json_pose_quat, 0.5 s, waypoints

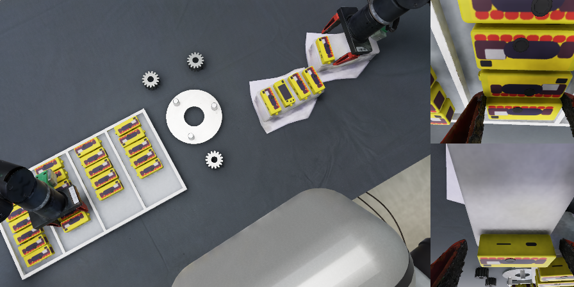R 385 -424 86, 13 39 -91, -95 31 0, 73. L 385 290 30, -31 2 -95, -6 -100 -1, 60. Camera 217 8 919, 15 -10 -98, -55 -84 0
{"right": {"position": [0.385, -0.424, 0.086], "rotation": [0.170, -0.574, 0.791, 0.125], "gripper": 0.073}, "left": {"position": [0.385, 0.290, 0.030], "rotation": [0.008, -0.987, 0.030, 0.157], "gripper": 0.060}}

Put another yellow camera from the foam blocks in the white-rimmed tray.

{"right": {"position": [0.384, -0.425, 0.083], "rotation": [0.169, -0.574, 0.791, 0.126], "gripper": 0.047}, "left": {"position": [0.385, 0.290, 0.027], "rotation": [0.007, -0.987, 0.030, 0.156], "gripper": 0.072}}
